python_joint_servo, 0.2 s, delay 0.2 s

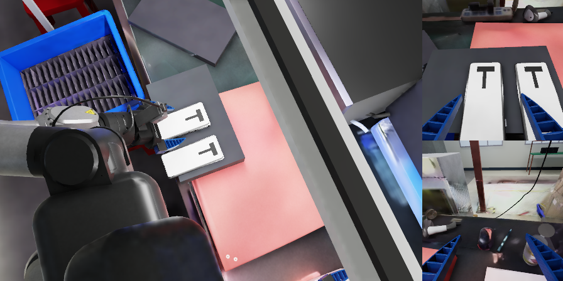R joints 14 -20 6 -133 -8 36 -80, 437 -213 245, 95 15 -29, 15 -99 -1, 102. L joints 73 39 6 -137 -29 2 28, 164 355 150, 80 -1 -60, 0 -100 1, 92. Camera 137 -8 1158, 10 27 -96, 94 -35 0
right.servo_j([0.240, -0.356, 0.113, -2.329, -0.138, 0.621, -1.389])
right.gripper.move(0.102)
left.servo_j([1.279, 0.686, 0.098, -2.387, -0.508, 0.041, 0.480])
left.gripper.move(0.092)

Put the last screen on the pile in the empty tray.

left.servo_j([1.221, 0.509, -0.199, -2.465, -0.585, 0.197, 0.732])
left.gripper.move(0.093)
